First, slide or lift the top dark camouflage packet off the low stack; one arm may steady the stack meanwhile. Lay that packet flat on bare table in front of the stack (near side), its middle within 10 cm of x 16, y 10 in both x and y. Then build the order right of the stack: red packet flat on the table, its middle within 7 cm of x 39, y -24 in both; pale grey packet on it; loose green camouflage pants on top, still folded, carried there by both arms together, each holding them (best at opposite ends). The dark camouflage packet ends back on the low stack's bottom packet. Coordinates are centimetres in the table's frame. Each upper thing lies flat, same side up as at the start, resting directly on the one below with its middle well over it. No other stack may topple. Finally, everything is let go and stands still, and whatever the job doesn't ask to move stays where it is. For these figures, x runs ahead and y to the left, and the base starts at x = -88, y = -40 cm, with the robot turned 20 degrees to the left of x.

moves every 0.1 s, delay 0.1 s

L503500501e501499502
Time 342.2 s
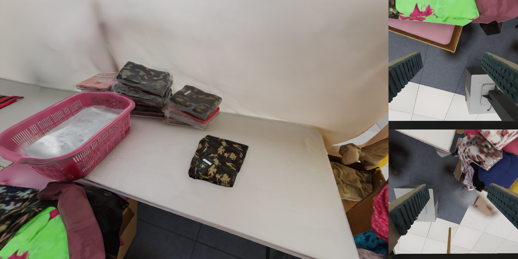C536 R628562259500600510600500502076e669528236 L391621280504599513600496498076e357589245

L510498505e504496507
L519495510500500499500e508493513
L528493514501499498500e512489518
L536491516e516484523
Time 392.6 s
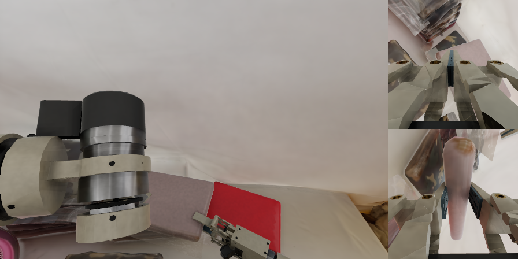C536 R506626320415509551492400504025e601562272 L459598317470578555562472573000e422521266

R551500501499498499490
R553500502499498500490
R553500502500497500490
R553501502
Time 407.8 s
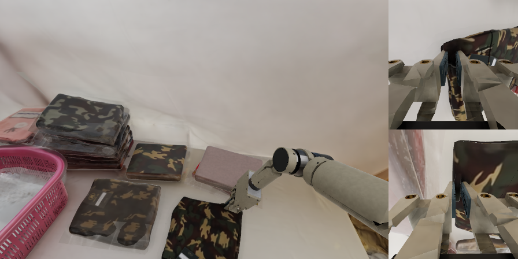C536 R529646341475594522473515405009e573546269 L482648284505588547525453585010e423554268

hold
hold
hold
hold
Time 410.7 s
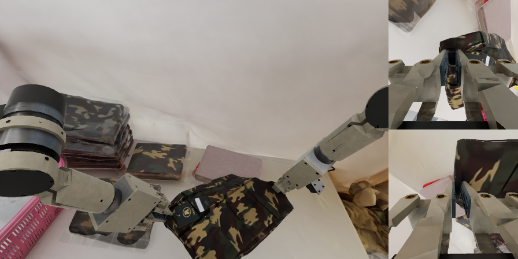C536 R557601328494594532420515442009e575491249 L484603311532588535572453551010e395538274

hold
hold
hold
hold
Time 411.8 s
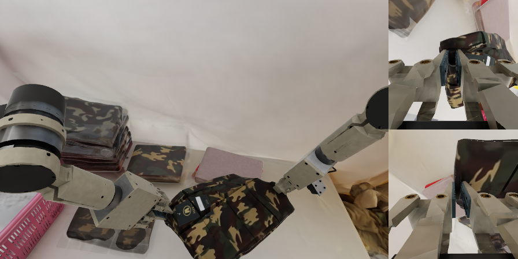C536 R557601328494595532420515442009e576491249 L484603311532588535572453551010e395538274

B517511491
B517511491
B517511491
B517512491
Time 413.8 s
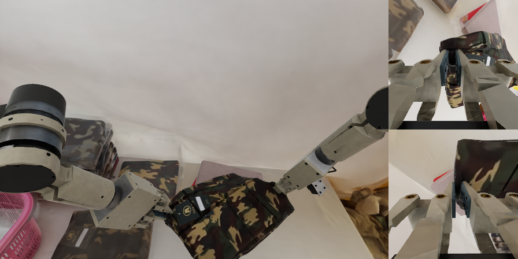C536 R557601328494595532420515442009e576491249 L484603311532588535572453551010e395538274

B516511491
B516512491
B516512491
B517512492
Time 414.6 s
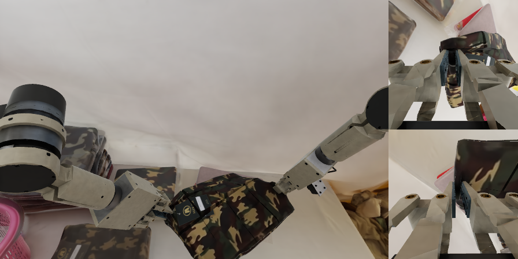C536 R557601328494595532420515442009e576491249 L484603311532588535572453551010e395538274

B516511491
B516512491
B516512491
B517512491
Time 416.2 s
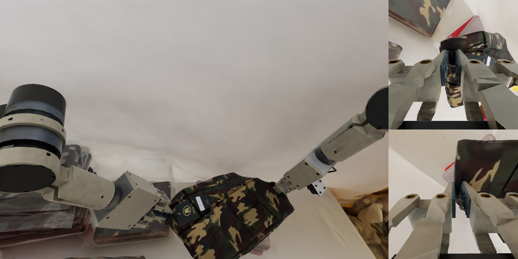C536 R557601328494595532420515442009e576491249 L484603311532588535572453551010e395538274

B516512491
B516511492
B512509494
B508506496
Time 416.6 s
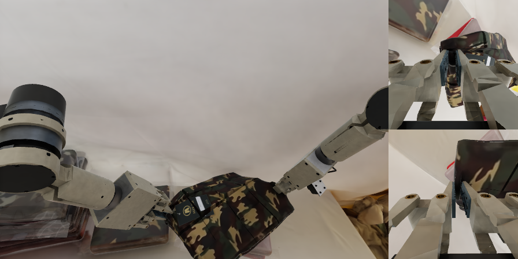C536 R557601328494595532420515442009e576491249 L484603311532588535572453551010e395538273

B504504498
hold
hold
hold
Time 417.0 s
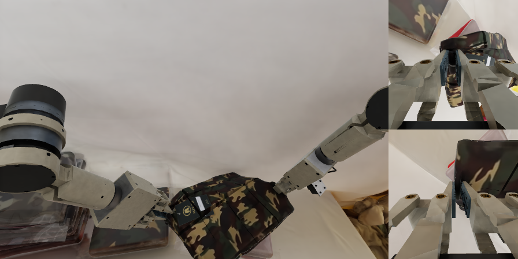C536 R557601328494595532420515442009e576491249 L484603311532588535572453551010e395538274

hold
R503499498501501500492 L502499503500502500491
R505499496501503500492 L503499506500504500491
R508499491500508500492 L506499512499508500491
R511499489500511500492 L508499517499511500491
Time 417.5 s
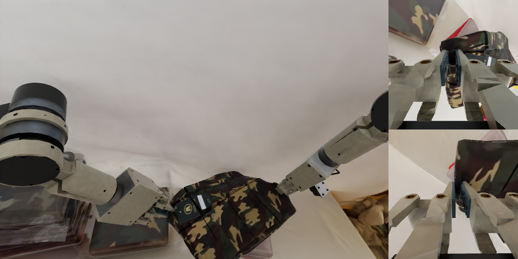C536 R559601325496594533417515447009e575489247 L485603315535588532576454546010e397540274

R512499488500512500492 L510500519500512500491
R512499487500513500492 L510500519500512500491
R511501488500511500492 L510502517500510499491
R509504490500509500492 L509505515500509499491
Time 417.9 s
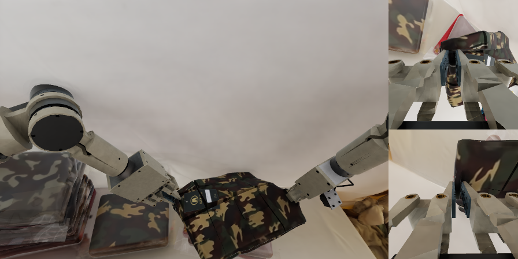C536 R564602320502594533409515463009e571488243 L489603323540588525583453531010e401543274

R505513494500506500492 L506512509500506500491
R502520497500503500492 L504518504500503500491
R501526497 L502522502
R500528499 L500525500
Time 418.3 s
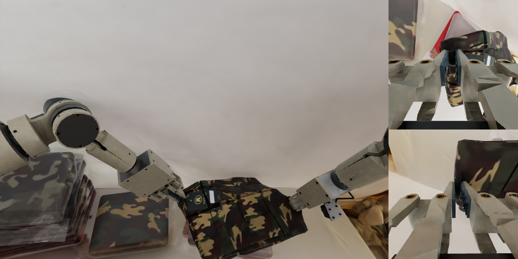C536 R566609319504594533406516468009e570491245 L491610326542588522584453526010e405548273

R499528499 L500525500
R500528498 L500525500
R500526498 L500524499
R499524499 L500522499
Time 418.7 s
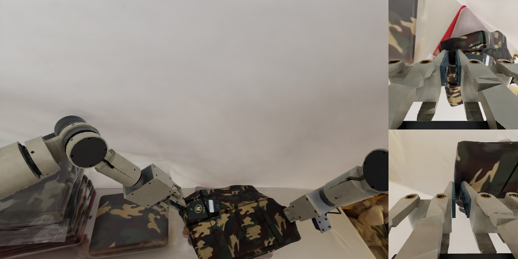C536 R566621319504594533406516468009e571496251 L491621326542588523584453526010e405554272

R500520499 L500518500
R500517499 L500516500
R500512499 L500512499
R500507499 L500507499
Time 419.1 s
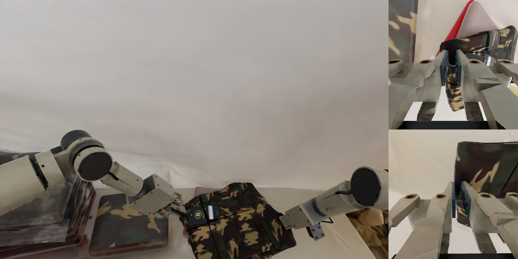C536 R566628319504594533407516468009e571500255 L491627325542588522584453526010e405558272

R499503500 L500503500
R499501500
hold
hold
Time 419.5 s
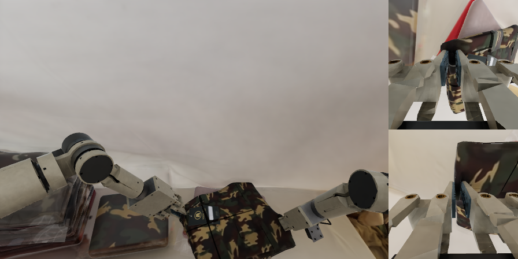C536 R566629319504594533406515468009e571501255 L491628325542588522584453526010e405558271

hold
R500501499500501500507 L500500500500500500506
hold
R500500500500500500514 L501500500500500500514
R500501500500500500509 L501499501500500500509
R500501500500501500519 L501499501500500501519
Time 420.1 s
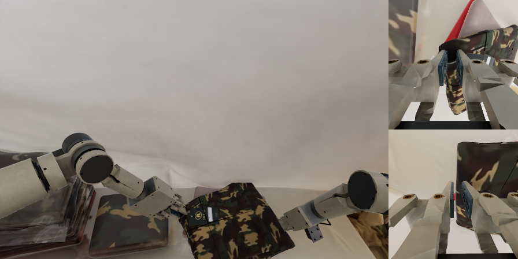C536 R566629318504594533406515468018e571501255 L491628326542588522584453526019e405558271

R500501500500501500513 L501499501500499501513
R501493501500500500520 L501491500500499500519
R501486501500500500513 L500483500500500500512
R502476501500501500514 L499474500500500500513
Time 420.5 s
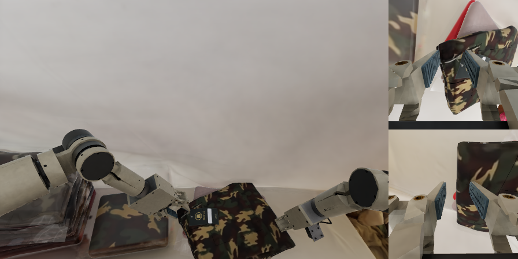C536 R566626319504594533406515469040e571499253 L491625326541589523585454527041e406555272

R503468501500501500508 L499467500500500499507
R502475502501500500507 L500473501500500499506
R501484502 L500483501
R501493500 L500492500
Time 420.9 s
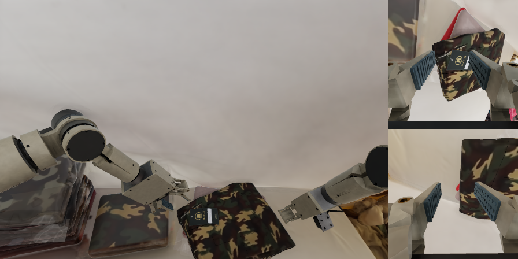C536 R567616319505594533406515469049e570494249 L491614326541588522585454527049e405551273

R500498501 L500498500
hold
hold
hold
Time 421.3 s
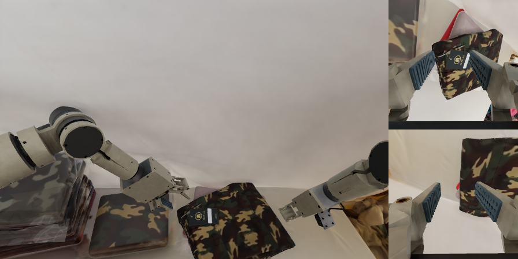C536 R567615319505594533406515469049e571494249 L491613326541588522584454527049e404549273

R492500499499501503500 L498500492500502502500
R484500499497502506500 L496501485501504503500
R468501500495503511491 L492503471501507506505
R455501500493504516491 L488505458500510509505
R449500499492504518485 L487505453501511510507
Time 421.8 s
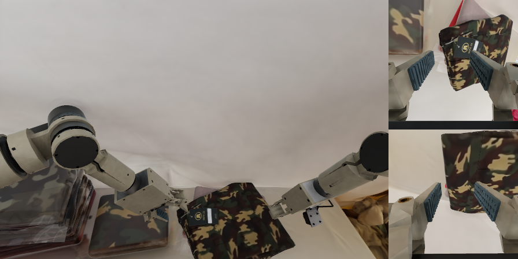C536 R553616319490596526404497473042e573496252 L487615313535592519591462517053e401548273

R448500499492505519491e506513513 L486505452501511510505
R447500499492505520487e504516514 L486504451501512510507
R447500499492505519491 L486504450501513511500
R447500499491505519486 L486505450501513511506
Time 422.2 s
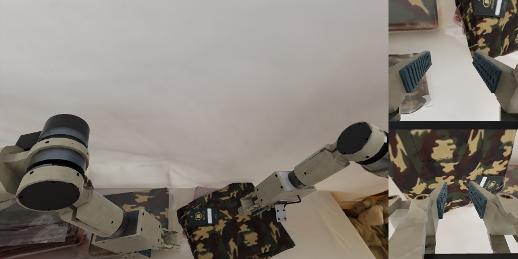C536 R530615319463592516408466482026e577502258 L481617290523596515597477499060e400544274

R447500499491504520491 L486505451501512510500
R447500498491505520487 L486505451501512510506
R447501498491505519492e498531513 L487505451501512510500
R449501498492504518491e494533511 L489504458501510509505
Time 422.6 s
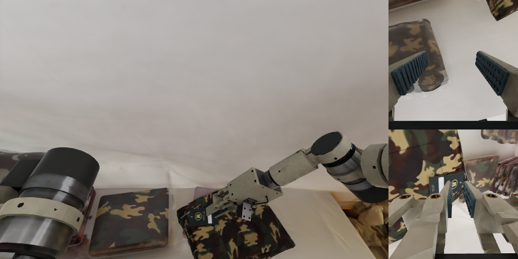C536 R506615318438578508422438496011e580514265 L474619268510599513598493481066e405541273

R451501498493504517495 L490503464501509507500
R465500498494503512492 L494502479501505504500
R478500498496501508500 L498501491
R489500499498501504500 L499500497
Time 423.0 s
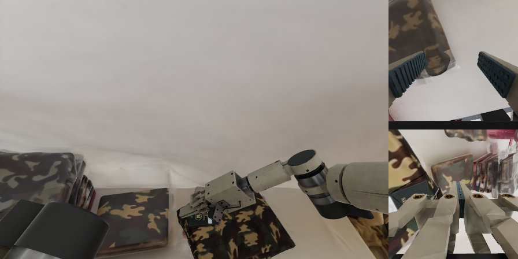C536 R490615318424565505435424505000e579525269 L472620258504599514596500473068e410539272

R497501500
hold
hold
hold
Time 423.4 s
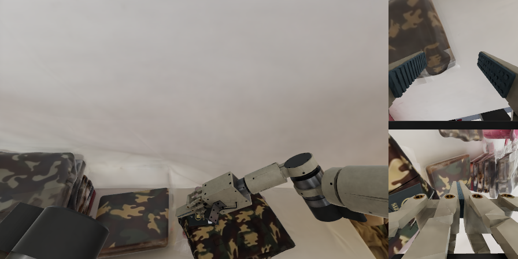C536 R489615318424564506436423505000e578527269 L472620258504599514596500473068e409539272

B501501506
B500500511
B500500516
B499499517
B499498521
B498498521
B498497521
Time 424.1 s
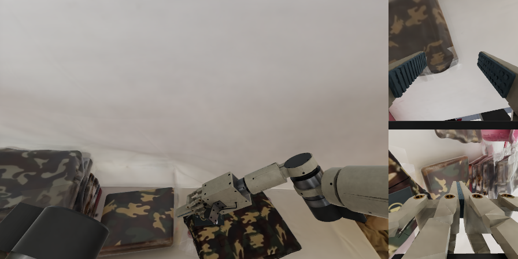C536 R489615318424564506436423505000e578527269 L472620258504599514596500473068e410539272

B498497521
B498496521
B498496521
B498496522
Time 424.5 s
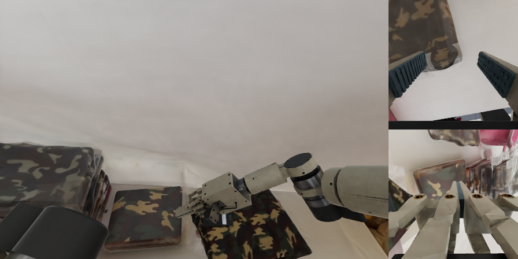C536 R489615318424564506436423505000e578527269 L472620258504599514596500473068e410539272

B498496521
B498496522
B497495521
B497495521
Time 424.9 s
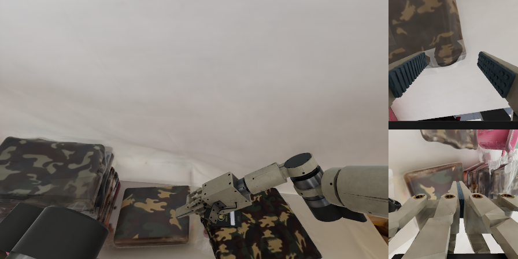C536 R489615318424564506436423505000e578527269 L472620258504599514596500473068e410539272

B497495521
B498496522
B498496522
B498496522
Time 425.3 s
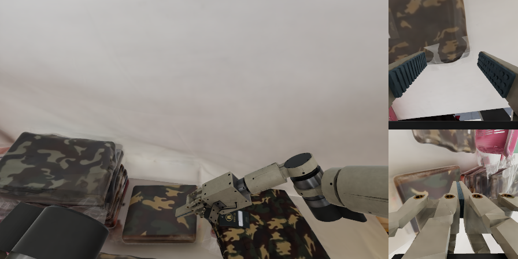C536 R489615318424564506436423505000e578527269 L472620258504599514596500473068e410539272

B497496522
B497496521
B497496521
B498496521
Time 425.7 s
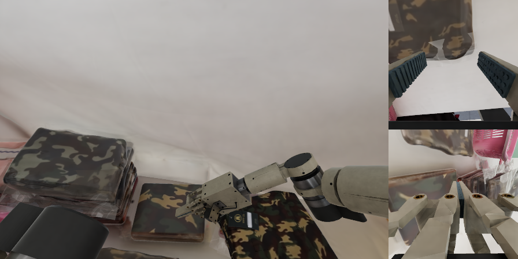C536 R489615318424564506436423505000e578527269 L472620258504599514596500473068e410539272

B498495521
B498495521
B497495521
B497496521
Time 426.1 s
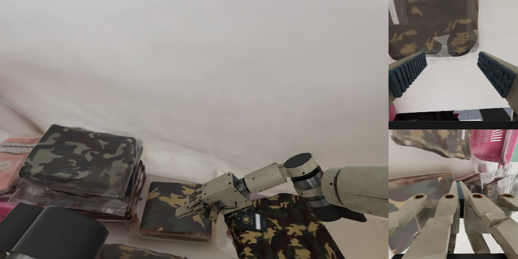C536 R489615318424564506436423505000e578527269 L472620258504599514596500473068e410539272

B497496521
B497496522
B497496522
B498496522
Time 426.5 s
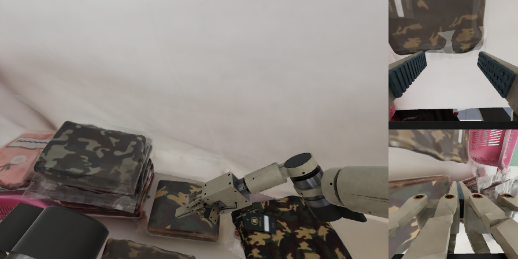C536 R489615318424564506436423505000e578527269 L472620258504599514596500473068e410539272

B498496521
B498496521
B497496521
B497496521
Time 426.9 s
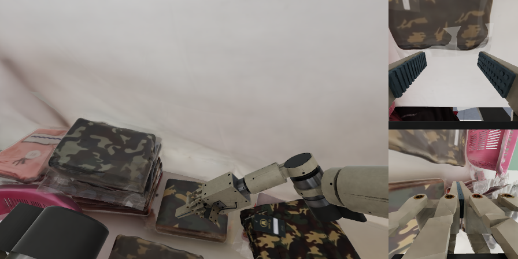C536 R489615318424564506436423505000e578527269 L472620258504599514596500473068e410539272

B497496521
B497496521
B498496516
B498497510
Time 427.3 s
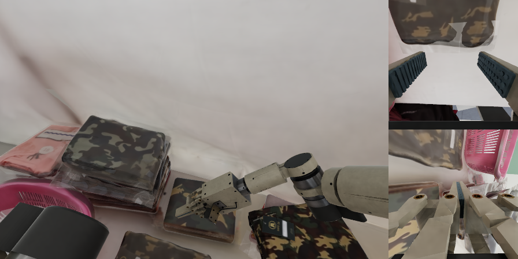C536 R489615318424564506436423505000e579527269 L472620258504599514596500473068e410539273

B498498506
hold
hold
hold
